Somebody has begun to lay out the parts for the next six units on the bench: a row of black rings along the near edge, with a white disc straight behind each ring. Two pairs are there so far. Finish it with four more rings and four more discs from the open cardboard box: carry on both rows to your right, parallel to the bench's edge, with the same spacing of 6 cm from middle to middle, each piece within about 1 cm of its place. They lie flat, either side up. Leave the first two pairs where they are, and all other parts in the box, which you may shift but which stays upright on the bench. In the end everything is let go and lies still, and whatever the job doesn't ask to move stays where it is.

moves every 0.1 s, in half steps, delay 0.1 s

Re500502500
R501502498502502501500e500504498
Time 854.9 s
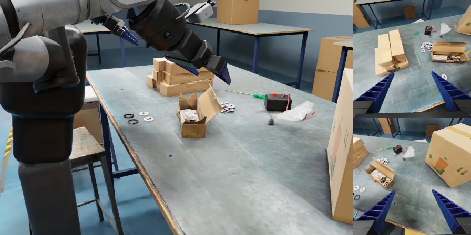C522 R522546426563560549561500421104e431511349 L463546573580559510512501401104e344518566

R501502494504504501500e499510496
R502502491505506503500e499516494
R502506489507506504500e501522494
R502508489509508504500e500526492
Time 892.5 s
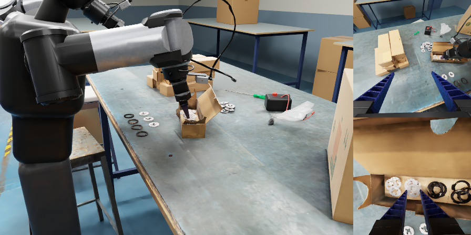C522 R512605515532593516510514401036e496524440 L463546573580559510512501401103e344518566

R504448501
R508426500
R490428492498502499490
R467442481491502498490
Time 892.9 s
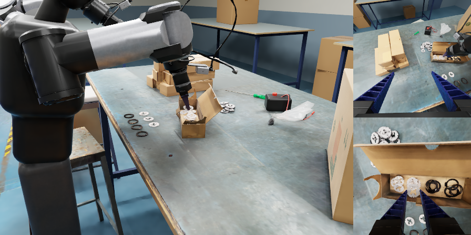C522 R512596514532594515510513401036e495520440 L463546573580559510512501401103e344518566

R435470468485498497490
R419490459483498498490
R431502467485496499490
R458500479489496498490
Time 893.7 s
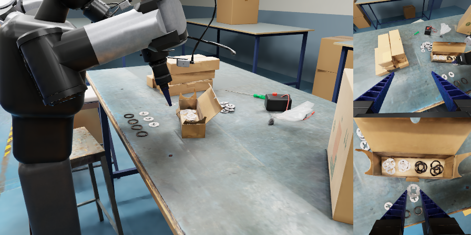C522 R496591506533594503510500401036e493514443 L463546573580559510512501401103e344518566

R491502486
R484506475501500496490
R471516447500500492490
R456526426500498492490
R459542429500498492490
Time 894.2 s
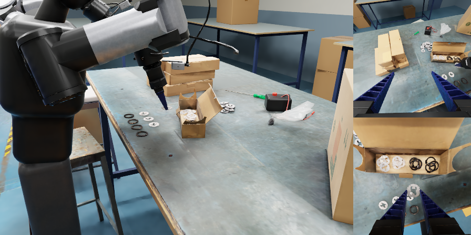C522 R491593498537593503509500400036e494513440 L463546573580559510512501401103e344518566

R467554446501498494490
R481560470
R493560487
R497544497
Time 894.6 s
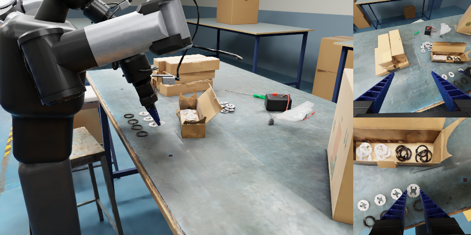C522 R486603490541591504510500400036e496516437 L463546573580559510512501401103e344518566

R497528497
R500512500500500500514e502516501
R500506500500500500509e502512500
R499500502500500500505
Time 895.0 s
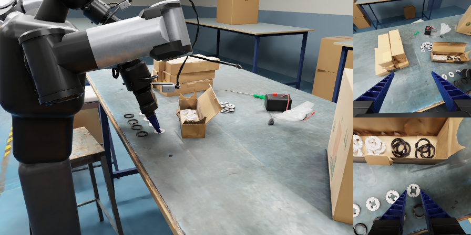C522 R486609489540591504510500400042e496520438 L463546573580559510512501401103e344518566

hold
hold
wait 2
R502484501
R504470501
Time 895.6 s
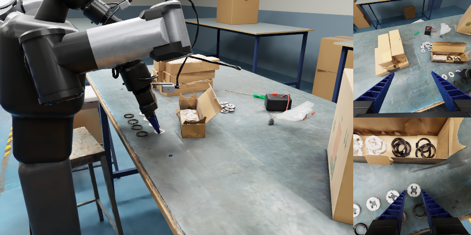C522 R485608489540592504510499400045e496520438 L463546573580559510512501401103e344518566

R531450511497506503500
R554436518492510508500
R584430534494516508500
R597434539494516508500
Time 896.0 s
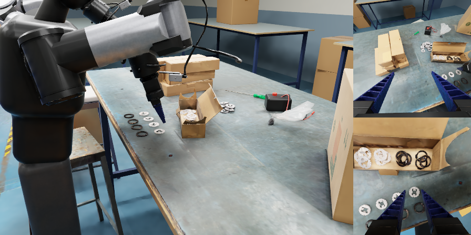C522 R493598492536593498507495400045e496516437 L463546573580559510512501401103e344518566

R602464540497510503500
R598492541
R565520524
R535534510
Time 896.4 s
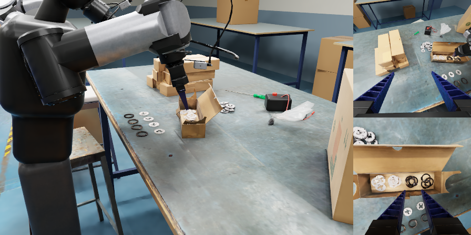C522 R510592499534594494503493400045e494515440 L463546573580559510512501401103e344518566

R511524502
R504508499
hold
hold
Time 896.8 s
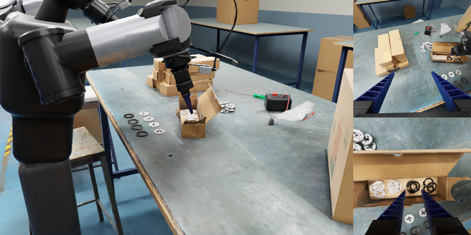C522 R514596500534594494502493400045e494519442 L463546573580559510512501401103e344518566

R502518500
R502538501
R500548498
R498544499
R500532498
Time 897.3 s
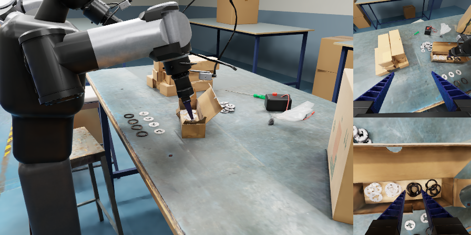C522 R515602500534594494502493400045e495521442 L463546573580559510512501401103e344518566

R498524500
R500514500500500500484
R500506500500502500484
R502502500500502500491
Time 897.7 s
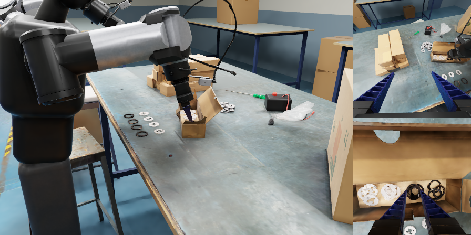C522 R515606500534594494502493400038e495524443 L463546573580559510512501401103e344518566

R500502500500500500493
R500502498500500500493
R500502498500500500493
R500490498
R500478498
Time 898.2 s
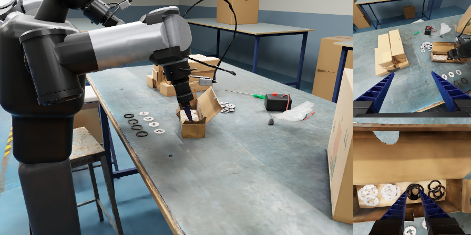C522 R515606500534594494501493400037e495523443 L463546573580559510512501401103e344518566

R500444500
R500420502
R480424494504500499490
R457442481506500501490
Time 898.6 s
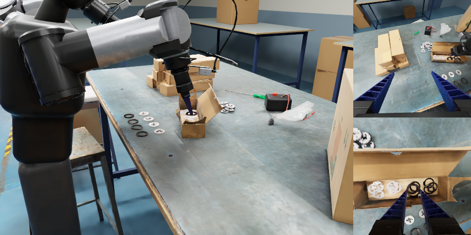C522 R514596500534594494501493400037e495518441 L463546573580559510512501401103e344518566

R427472468508498500490
R408492460510498500490
R425502468506496501490
R452500478
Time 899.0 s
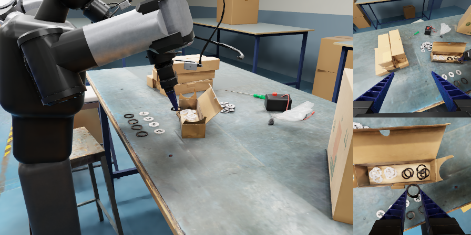C522 R501590494534594498499498400037e496513434 L463546573580559510512501401103e344518566

R479498490
R493496497
hold
hold
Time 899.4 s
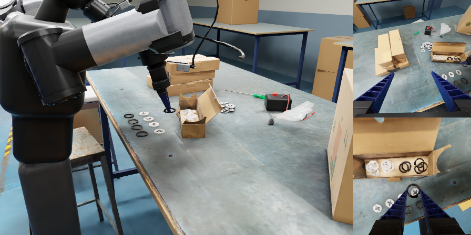C522 R495591491533594500501499400037e496512432 L463546573580559510512501401103e344518566

hold
hold
R491502490
R483506479
R463512457
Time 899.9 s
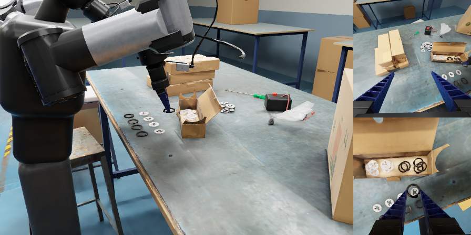C522 R494591490534594500501500400037e496512431 L463546573580559510512501401103e344518566

R446518437
R435522425
R432524421
R449538440
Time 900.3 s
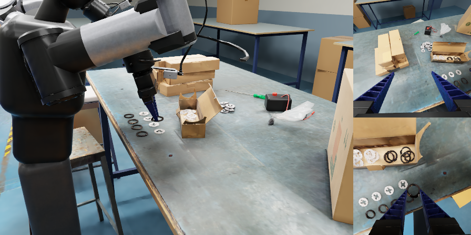C522 R485593479534594499500500400037e497511426 L463546573580559510512501401103e344518566

R466554459
R480560478
R490558492
R496542499
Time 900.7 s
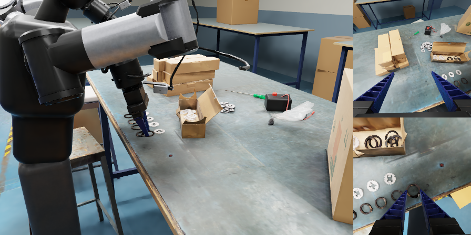C522 R478604470534594500501500400037e499516425 L463546573580559510512501401103e344518566

R495528497
R498514500500500500514
R498506500500500500509
R498502500500498500505
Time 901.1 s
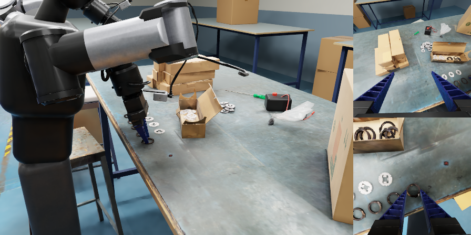C522 R477608470534594500501500400043e499519426 L463546573580559510512501401103e344518566

hold
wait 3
R500490502
R503476503
R520468524502510500500
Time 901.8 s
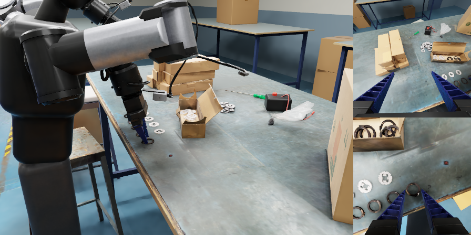C522 R477608470534594500502499400046e499519426 L463546573580559510512501401103e344518566

R537466543502518500500
R554462565502524500500
R563456578502530500500
R569454583501532498500
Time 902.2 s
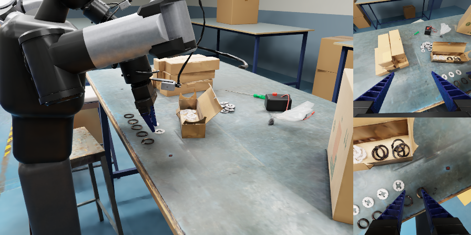C522 R485601479533594496489499401046e498515429 L463546573580559510512501401103e344518566

R569454585501532498500
R569462585502526500500
R571470586502522500500
R571482586500514500500
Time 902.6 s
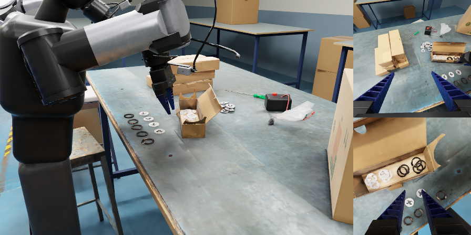C522 R498593496532594490471500404046e493515441 L463546573580559510512501401103e344518566

R572490588500506500500
R567502575
R560510564
R538520540
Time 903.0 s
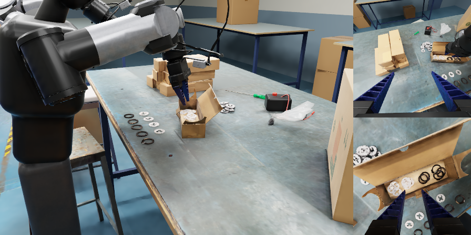C522 R511592513532594489469499405046e486519456 L463546573580559510512501401103e344518566

R521524520
R509516504
R502506500
hold
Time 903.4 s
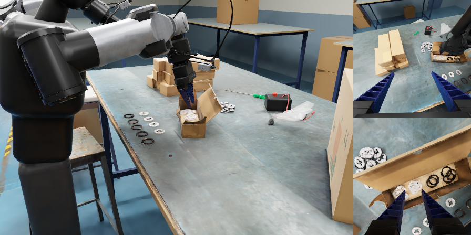C522 R515596517532594489467500405046e482523462 L463546573580559510512501401103e344518566

hold
R502518500500506502500
R504536499501512504500
R502544500501514506500
R502540500501512504500
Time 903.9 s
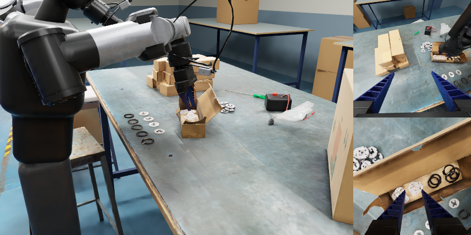C522 R515601517529595488463499407046e481526463 L463546573580559510512501401103e344518566

R501530498500506502500
R500522498
R500510500500502500483
R502504500500502500483
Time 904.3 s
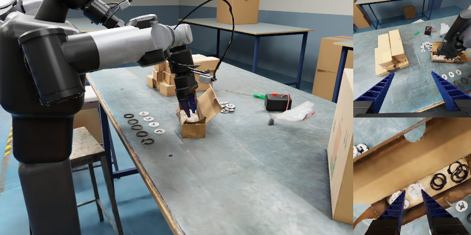C522 R515606517528595487459499409042e481529464 L463546573580559510512501401103e344518566

R500500500500500500491
R500500500500500500493
R500500500500500500493
R502500500500500500493
R502490500
R500478500
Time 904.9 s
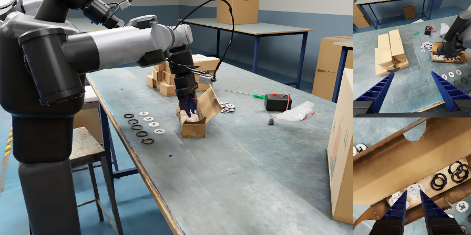C522 R515606517528595487459499409036e480530464 L463546573580559510512501401103e344518566

R500450500
R500428500
R484428493
R468438485
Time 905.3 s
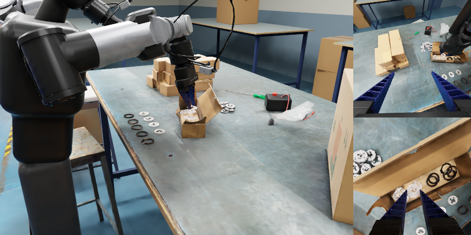C522 R515596516528595486459499409036e481524463 L463546573580559510512501401103e344518566

R441466469
R421488459
R435502466
R458502477500496500490
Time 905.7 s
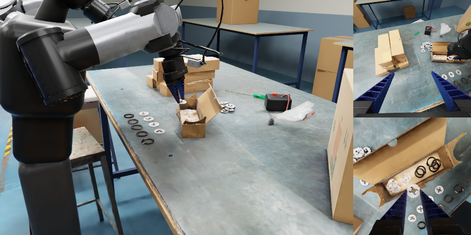C522 R504590510528595487458500409036e487517455 L463546573580559510512501401103e344518566

R481500488e507486484
R493500497502498501504
hold
R502498500500500500490
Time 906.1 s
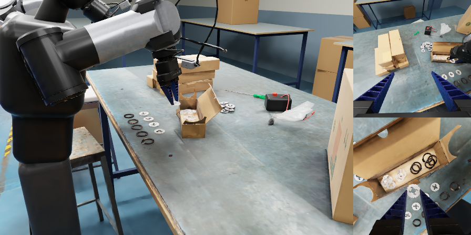C522 R500591508528595488459500409036e488515452 L463546573580559510512501401103e344518566

hold
hold
R498500500500500500504
hold
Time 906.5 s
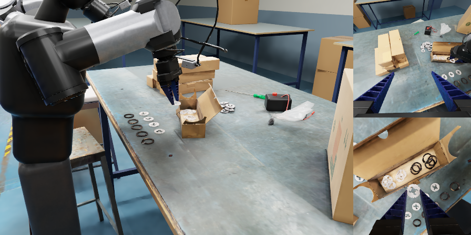C522 R500591508528595488459500409036e488515451 L463546573580559510512501401103e344518566

R494502485498500499490
R491504469497500497490
R485510434496500493504
R478516407495498489500
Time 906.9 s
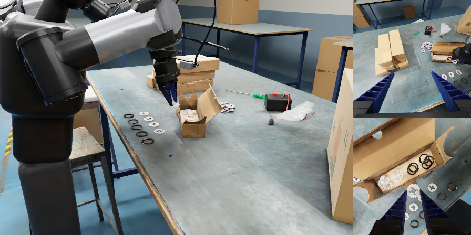C522 R498591503529595486458500409036e490514448 L463546573580559510512501401103e344518566

R472520389493496489490
R469520386493496489490
R476532405495498489490
R481544426496498493504
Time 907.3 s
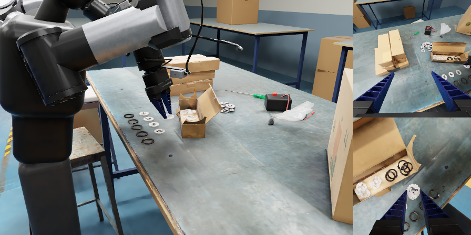C522 R494594485536592483458500409036e494512437 L463546573580559510512501401103e344518566

R489556460
R495564487498498500490
R497548497
R497530497500500500504e498506511
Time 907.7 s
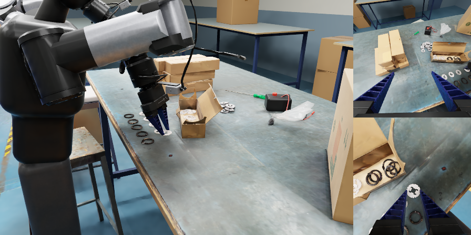C522 R492606475540590482459500409036e497516434 L463546573580559510512501401103e344518566

R500512502500502500514e497496507
R500504500500500500509
R502500501500500500505
hold
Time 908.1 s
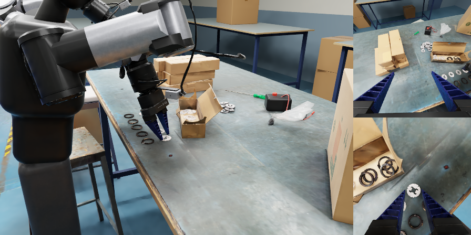C522 R491608475539590482459499409046e496517435 L463546573580559510512501401103e344518566

hold
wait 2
R500486502
R502472501
R514460515501484504500
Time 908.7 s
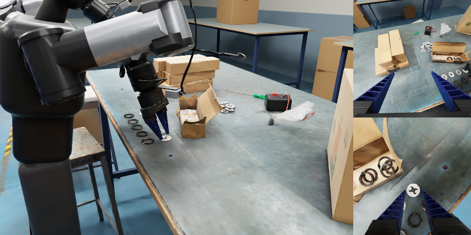C522 R491607475539590481459499409046e496516435 L463546573580559510512501401103e344518566

R520456524498468511500
R529448538497456515500
R538442547498446519500
R551450562501462514500
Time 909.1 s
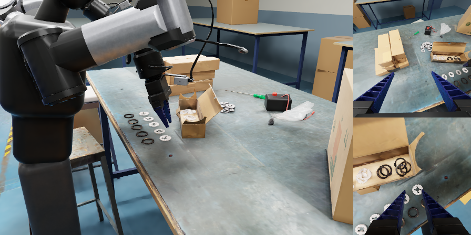C522 R496598480535593489487493401046e496512432 L463546573580559510512501401103e344518566

R565462575502480508500
R563486578501492504500
R564502573
R542520548
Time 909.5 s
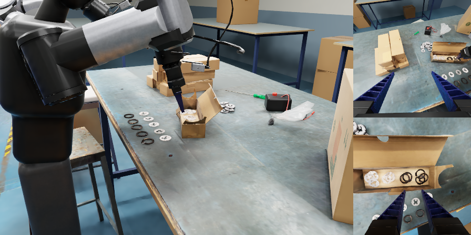C522 R508592495531595494503493400046e495513436 L463546573580559510512501401103e344518566

R524530523
R508522506
R502508501
hold
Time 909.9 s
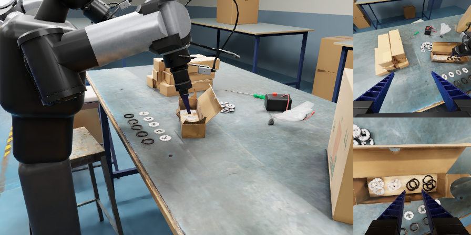C522 R512596499531595494501493400046e494516441 L463546573580559510512501401103e344518566

hold
R500512502
R499524502
R498540500
R500550500
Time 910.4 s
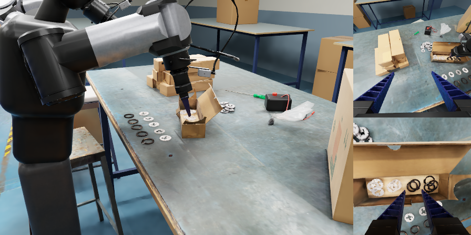C522 R512599500531595494502494400046e494518441 L463546573580559510512501401103e344518566

R498540499
R498524499
R500516500
R500516498
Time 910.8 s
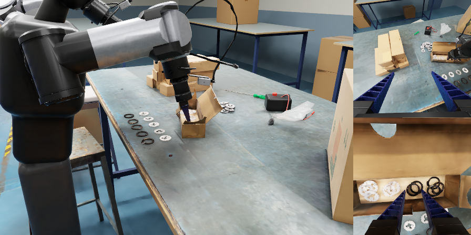C522 R512606500531595494502493400046e495521442 L463546573580559510512501401103e344518566

R500510500498500500484
R498504500500500500483
R500500498500502500490
R500500498500500500493
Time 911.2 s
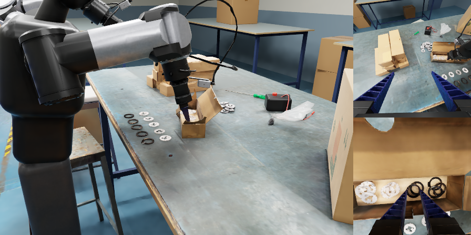C522 R512607500531595494502493400037e495522443 L463546573580559510512501401103e344518566

R500500498500500500493
R500500498500500500493
R500488498
R500478500
R502446501
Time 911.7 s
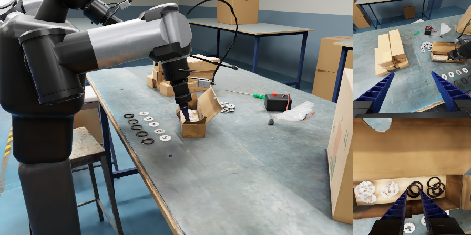C522 R512606500531595494501493400037e495521442 L463546573580559510512501401103e344518566

R504420501
R488420494
R468436487506500499490
R434468472508498500490
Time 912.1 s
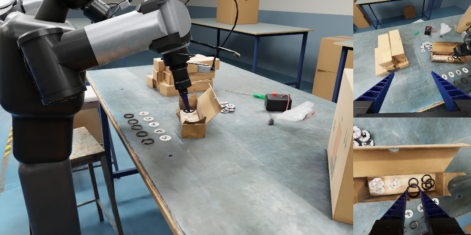C522 R510593498531595494501494400037e494515439 L463546573580559510512501401103e344518566

R413490461510498500490
R426502466506496501490
R454500478e507504478
R479498490e506510490
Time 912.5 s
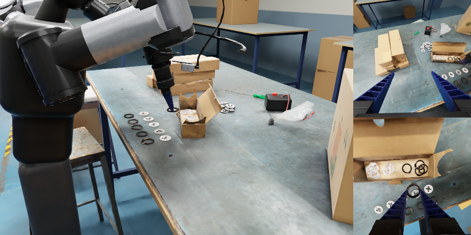C522 R497591492531595499501499400037e496511432 L463546573580559510512501401103e344518566

R491500498
hold
hold
R494502485
R489504470
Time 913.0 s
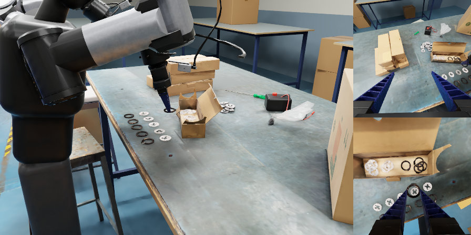C522 R495591490531595499501499400037e496512430 L463546573580559510512501401103e344518566

R476510434502500501490
R466516405
R460520388499498504490
R457520385499496504490
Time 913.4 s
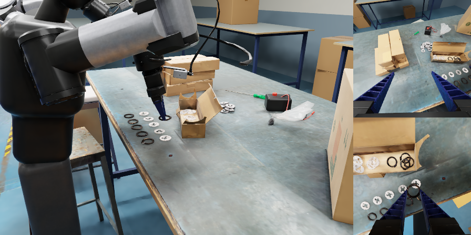C522 R490593475530595500500500400037e498511418 L463546573580559510512501401103e344518566

R463528402
R469536421500498502490
R481554455
R492568481
